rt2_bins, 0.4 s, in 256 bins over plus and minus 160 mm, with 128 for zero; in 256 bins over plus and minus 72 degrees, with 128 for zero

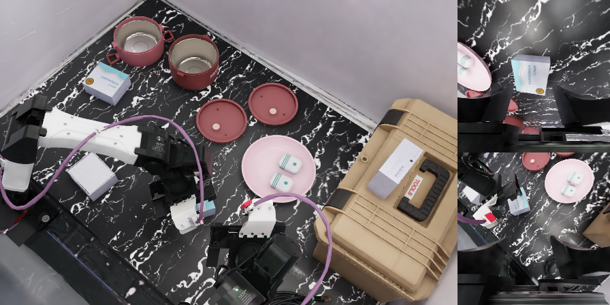R 222 -220 187, 52 61 -60, 67 -73 -16, 92. L 263 -35 78, 1 -33 -94, -84 51 -19, 91. Camera -17 -356 1131, 37 27 -89, 63 -77 3

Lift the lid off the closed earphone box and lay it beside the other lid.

0 128 128 128 129 128 128 0 132 125 118 128 128 128 0
